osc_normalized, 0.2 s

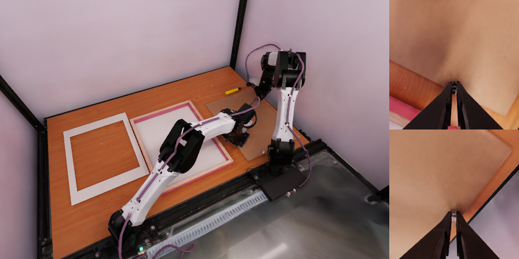R 380 -531 16, 0 1 -100, 42 -91 -1, 7. L 192 -251 17, 18 -36 -92, -90 -43 -1, 7. Camera -250 178 782, 59 -29 -76, -44 -90 0

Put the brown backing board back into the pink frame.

[0.006, 0.045, 0.095, -0.001, -0.001, 0.004, 1.00, -0.004, 0.027, 0.048, 0.000, 0.000, 0.000, 1.00]
